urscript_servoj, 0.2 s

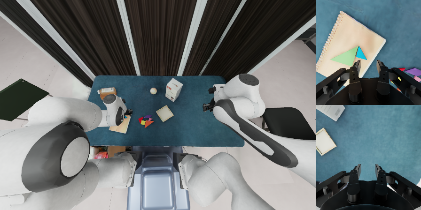R joints -144 41 131 -153 -34 119 -35, 358 -336 244, 0 0 -100, 6 -100 0, 36. L joints 5 0 -2 -165 -1 165 -65, 351 271 61, 1 -1 -100, 41 -91 1, 41. Camera 104 2 879, 40 1 -92, 3 -100 0
servoj([-2.5093, 0.7149, 2.2940, -2.6743, -0.5909, 2.0729, -0.6167]) # right
rq_move(146) # right
servoj([0.0915, -0.0047, -0.0277, -2.8805, -0.0137, 2.8859, -1.1300]) # left
rq_move(133) # left

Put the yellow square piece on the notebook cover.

servoj([0.0645, -0.0317, -0.0462, -2.9052, 0.0111, 2.8748, -0.9547]) # left
rq_move(129) # left
